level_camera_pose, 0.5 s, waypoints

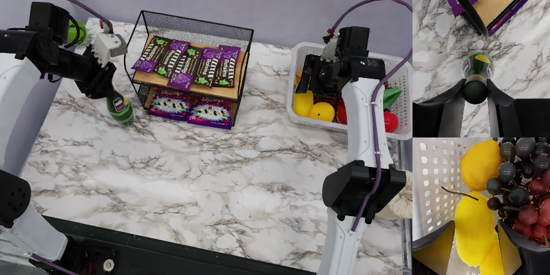R 299 703 398, -7 87 49, 99 14 -10, 56. L -260 607 351, 48 84 27, 57 -6 -82, 27. Camera 779, -1 94 33, 100 1 0
R575676350493587549599514490056 L435652338548584527557494418027

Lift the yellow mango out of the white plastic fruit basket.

R573682349491589545599514492064 L452640312545580540567500426000
